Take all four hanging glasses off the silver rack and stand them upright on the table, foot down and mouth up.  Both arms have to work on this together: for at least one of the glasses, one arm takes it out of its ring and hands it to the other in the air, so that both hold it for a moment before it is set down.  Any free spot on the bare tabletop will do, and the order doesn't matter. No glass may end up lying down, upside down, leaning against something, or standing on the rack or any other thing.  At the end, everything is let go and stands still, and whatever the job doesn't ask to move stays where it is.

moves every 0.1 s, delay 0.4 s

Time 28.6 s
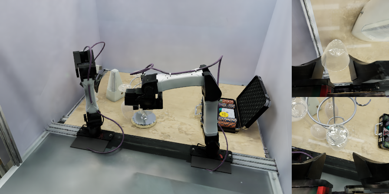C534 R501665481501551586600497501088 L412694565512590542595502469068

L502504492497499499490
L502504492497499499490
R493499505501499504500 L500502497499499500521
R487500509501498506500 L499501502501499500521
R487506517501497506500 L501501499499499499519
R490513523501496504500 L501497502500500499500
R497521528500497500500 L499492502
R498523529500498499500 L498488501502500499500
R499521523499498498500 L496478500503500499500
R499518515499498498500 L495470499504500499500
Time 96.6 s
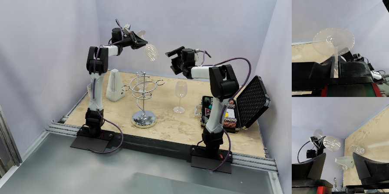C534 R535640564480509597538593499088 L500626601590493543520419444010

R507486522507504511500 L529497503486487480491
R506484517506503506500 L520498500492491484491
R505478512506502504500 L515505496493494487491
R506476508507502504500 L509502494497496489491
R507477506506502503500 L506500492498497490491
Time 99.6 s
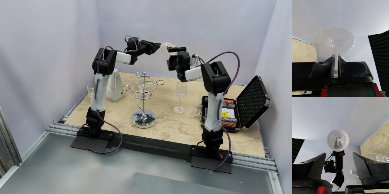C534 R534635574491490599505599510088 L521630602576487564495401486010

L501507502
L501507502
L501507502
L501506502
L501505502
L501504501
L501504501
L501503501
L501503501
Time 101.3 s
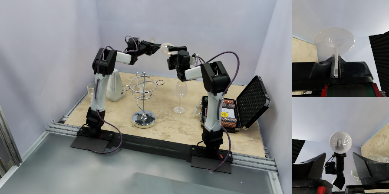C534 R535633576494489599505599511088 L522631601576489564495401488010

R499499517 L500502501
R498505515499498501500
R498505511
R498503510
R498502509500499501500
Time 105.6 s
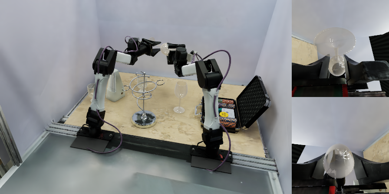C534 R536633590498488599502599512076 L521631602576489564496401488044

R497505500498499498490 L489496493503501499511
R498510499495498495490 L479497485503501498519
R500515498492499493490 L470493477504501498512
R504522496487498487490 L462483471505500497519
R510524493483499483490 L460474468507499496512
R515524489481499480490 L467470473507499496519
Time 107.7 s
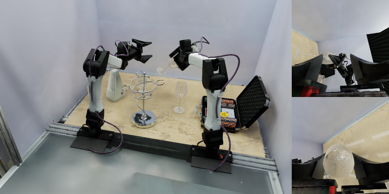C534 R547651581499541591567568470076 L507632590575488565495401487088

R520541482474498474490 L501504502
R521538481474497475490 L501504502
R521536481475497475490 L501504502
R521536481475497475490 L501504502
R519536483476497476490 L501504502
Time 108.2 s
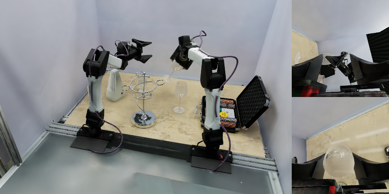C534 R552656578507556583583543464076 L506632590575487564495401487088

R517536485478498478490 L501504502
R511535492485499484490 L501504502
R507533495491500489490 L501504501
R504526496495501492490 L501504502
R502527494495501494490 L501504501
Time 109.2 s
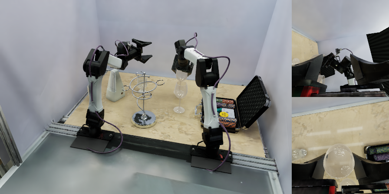C534 R559671577520571567593507464076 L507633590575488565495401487088

R501519488494501495490
R502521487493501495490
R502519487493501495490
R502514488494501495490
R501512489495501495490
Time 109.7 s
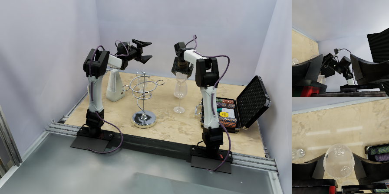C534 R559674577521572566593506464076 L507633590575488565495401488088

R502512489495501495490
R502512489495501495490
R501511489495501495490
R502509490495501496490
R503506491496501496490
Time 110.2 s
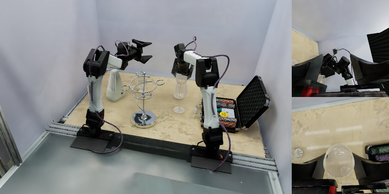C534 R559677576521573565593506464076 L507633590575488565495401488088

R504505493496501497490
R504505494497501498490
R503505495497500499490
R502504495
R501504496
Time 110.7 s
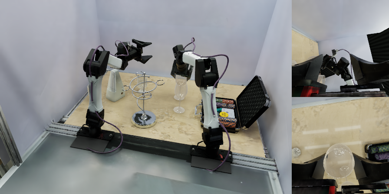C534 R558679575523573564593503464076 L507633590575488565495401488088

R501504496
R501504496
R501504496
R501504496
R501504496
R501504497
R500503498
R500503498
R500503499
R500503499
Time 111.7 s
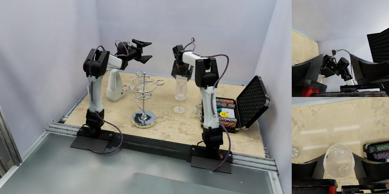C534 R559679574525574563593500463076 L507633590575488565495401488088

R500503499
R500503499
R500503499
R501500501500501500514
R503498503502501499514
R503500499500501499512
R502499502501501499500
R500490502503502500500
R500484501503502500500
R498471497504502500500
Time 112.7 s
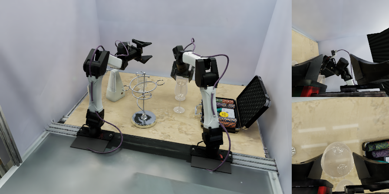C534 R559681571525576560593498464087 L507633590575488565495401488088

R496457493505502500500
R492440492508502500500
R489425492511502501500
R485417496515502502500
R485418500516503503500
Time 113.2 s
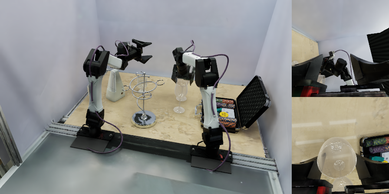C534 R561683567527580554593493464088 L507633590575488565495401488088

R488432505516503504500
R490446508515503504500
R493466508512503503500
R494473510511503502500
R493475512512503502500
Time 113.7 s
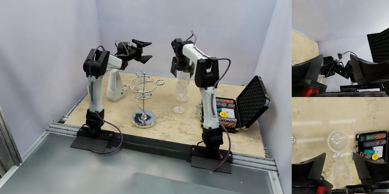C534 R557665561526580554594493467088 L507633590575488565495401488088

R493474514513503503500
R493474515513503503500
R494474515513504503500
R494476515513503503500
R496482512510502502500
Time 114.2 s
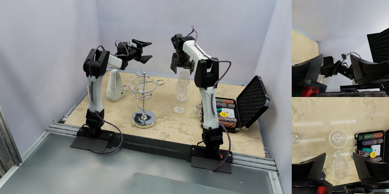C534 R557660559525580555594493467088 L507633590575488565495401488088

R498490509506501501500
R500493505504501501500
R500495502
R500498501
hold
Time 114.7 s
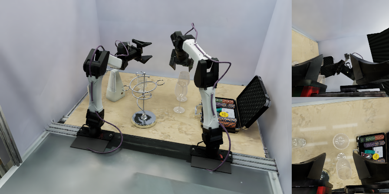C534 R555656562525575561593498464088 L507633590575488565495401488088

R501500498
R501501498
R501502498
R500503498
R500503498
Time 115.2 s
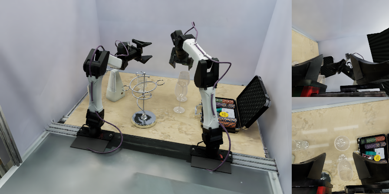C534 R555654564525573563593500463088 L507633590575488565495401488088

R500503498
R500503498
R500504498
R500504498
R500504499
R500503499
R500502499
R500502499
R500502499
R500502499
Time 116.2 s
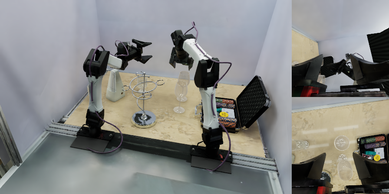C534 R555654563525573563593500463088 L507634590575488565495401488088

hold
hold
hold
hold
hold
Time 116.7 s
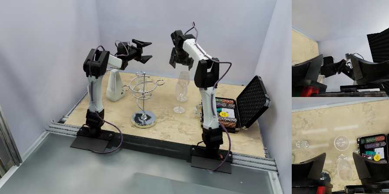C534 R555654563525573563593500463088 L507634590575488565495401488088

hold
hold
hold
hold
hold
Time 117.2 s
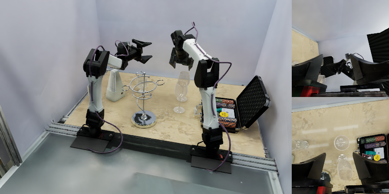C534 R555654563525573563593500463088 L507634590575488565495401488088

done
